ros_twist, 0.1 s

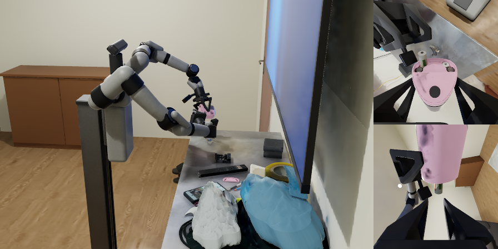R 316 290 151, -35 91 23, -25 15 -96, 33. L 374 352 141, 31 -44 -84, -42 73 -54, 76. Camera 467 -1758 836, -9 94 -34, 100 9 0

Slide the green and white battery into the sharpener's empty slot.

right_twist: {linear: {x: 0.027, y: 0.022, z: -0.015}, angular: {x: -0.16, y: 0.03, z: -0.78}}
right_gripper: {position: 0.000}
left_twist: {linear: {x: 0.000, y: 0.000, z: 0.000}, angular: {x: 0.00, y: 0.00, z: 0.00}}
left_gripper: {position: 0.036}
